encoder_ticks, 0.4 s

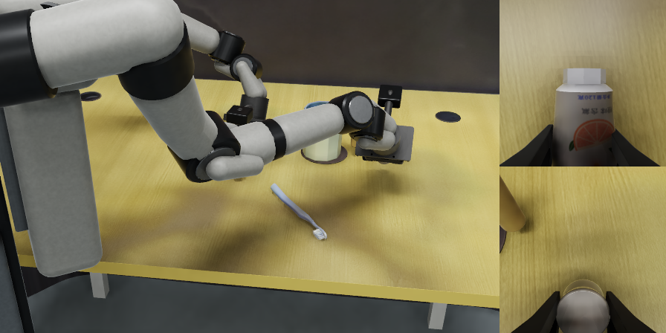R joints -8 -27 -3 -73 -55 31 -51, 622 86 59, 46 57 -67, 79 -62 2, 30. L joints -34 50 -47 -76 -11 -38 -78, 377 224 22, -34 -35 -88, -75 66 3, 35. Camera -72 -852 685, 34 80 -50, 92 -39 0
1954,1738,2009,1213,1427,2398,1464,30,1661,2618,1515,1186,1918,1621,1162,35

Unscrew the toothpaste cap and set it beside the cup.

1921,1739,2056,1319,1461,2338,1518,0,1664,2618,1517,1184,1912,1619,1175,0
